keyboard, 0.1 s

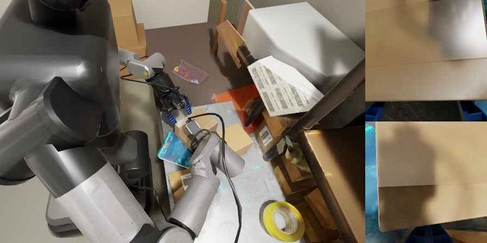R 77 713 340, -11 82 56, 80 -26 54, 0. L 5 721 453, 48 75 -46, -77 10 -63, 69. Camera 807, 0 85 52, 100 0 0

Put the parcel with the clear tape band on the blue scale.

R> r2 s1 i1 L> r4 s1 i1 x1
